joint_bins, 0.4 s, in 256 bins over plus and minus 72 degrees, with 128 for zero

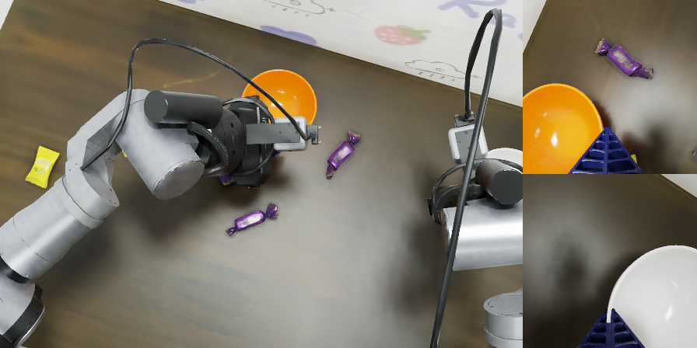R joints -28 -24 13 -104 -16 94 -94, 446 -228 89, 43 -2 -90, 44 -87 23, 3. L joints -27 26 -22 -99 42 66 130, 437 51 79, 38 -51 -77, -91 -35 -22, 0. Camera 174 3 1009, 22 7 -97, 30 -95 0

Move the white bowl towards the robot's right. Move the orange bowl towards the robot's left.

139 128 135 109 130 132 129 0 123 119 125 127 103 142 101 93
